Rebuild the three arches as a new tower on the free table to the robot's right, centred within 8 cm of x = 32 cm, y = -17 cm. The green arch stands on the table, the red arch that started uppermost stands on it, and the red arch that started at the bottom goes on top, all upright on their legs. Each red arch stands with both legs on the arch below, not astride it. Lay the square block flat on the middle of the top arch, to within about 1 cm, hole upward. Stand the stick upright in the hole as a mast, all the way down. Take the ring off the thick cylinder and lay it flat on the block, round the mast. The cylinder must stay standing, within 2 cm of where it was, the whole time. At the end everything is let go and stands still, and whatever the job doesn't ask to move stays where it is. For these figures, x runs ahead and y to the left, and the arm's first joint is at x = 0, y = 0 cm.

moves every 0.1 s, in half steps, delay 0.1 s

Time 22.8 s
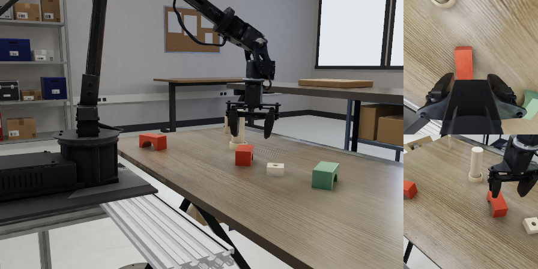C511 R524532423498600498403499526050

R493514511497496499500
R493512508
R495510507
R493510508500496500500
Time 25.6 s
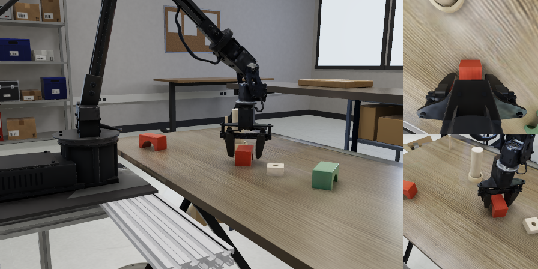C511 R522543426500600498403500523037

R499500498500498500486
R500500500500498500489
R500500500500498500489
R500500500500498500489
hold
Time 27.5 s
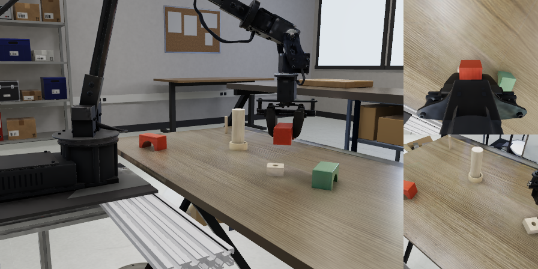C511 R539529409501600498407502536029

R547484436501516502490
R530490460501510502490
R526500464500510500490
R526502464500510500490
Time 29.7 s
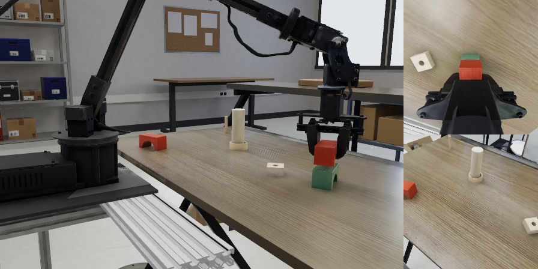C511 R551534393500600498412501548029

R499512498
R498508501501502502515
R498504501501502502515
R500500500500502500511
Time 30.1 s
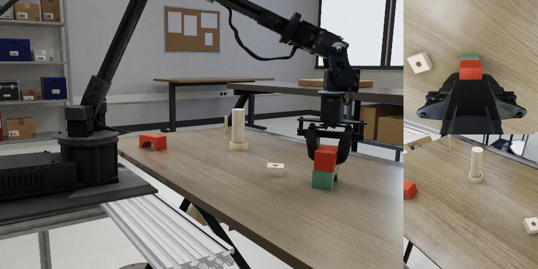C511 R551536392500600498413501549037

hold
hold
hold
hold
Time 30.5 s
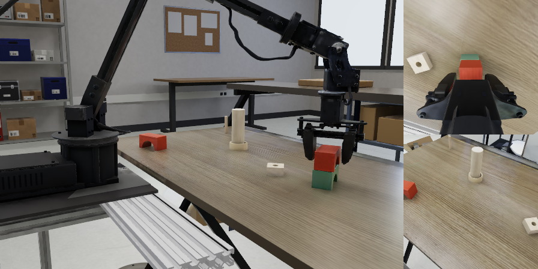C511 R551536392500600498413501549043

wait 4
R504472500498500497500
R511442498499500494500
R493434511498492497500
R472434528498484501500
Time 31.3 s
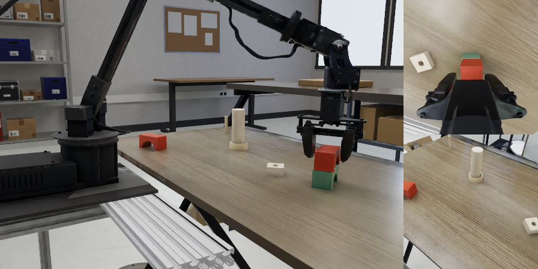C511 R551533392499600498413500550043

R454452540500476500500
R444472548500468500500
R441488554500466500500
R445490552499468498500
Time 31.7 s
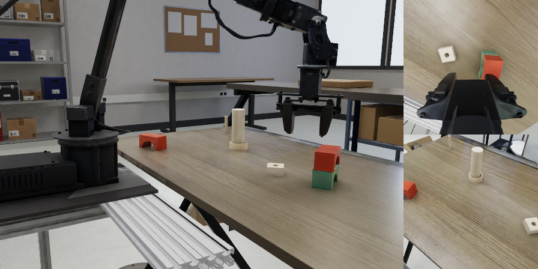C511 R542526398498600498408498538043

R444492551498466497508
R445494552500466496508
R445496552501466497500
R444496551499466498500
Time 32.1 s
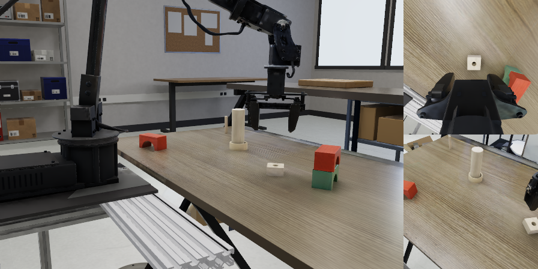C511 R530526408498600498402499519049

R445494552501466497500
R443496553500464496500
R445496552500464496500
R443496553499464498500
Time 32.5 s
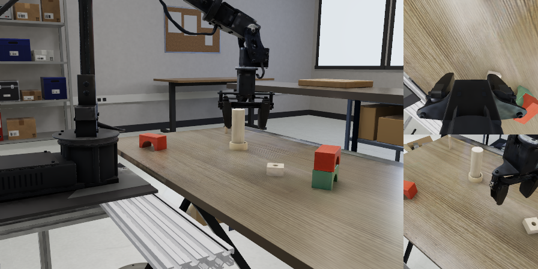C511 R518527418499600498400499499050

R444496551499466498500
R444496551500466496500
R444498551500466496500
R444498551501466497500
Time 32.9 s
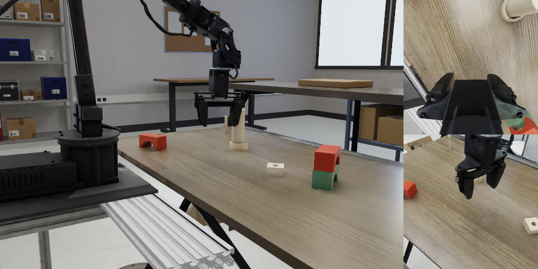C511 R507527427499600498403498477050

R442498552501466497500
R443500553501466497500
R442500552501466497500
R442500552501466497500
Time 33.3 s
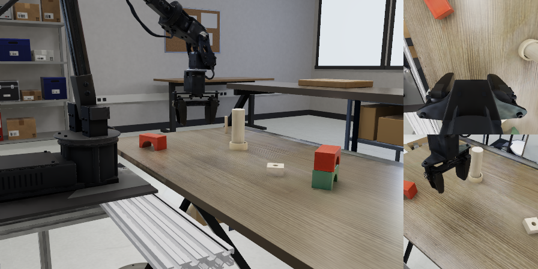C511 R495528437499600498409498458050

R443498553501466497500
R447498556501466497500
R446502554501466497500
R448504550501468497500
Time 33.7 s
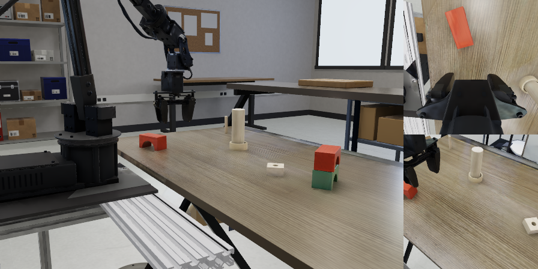C511 R483528446500600498420499440050

R463504533499478498500
R472506528502482499500
R475510528502482499500
R474510527502482499500
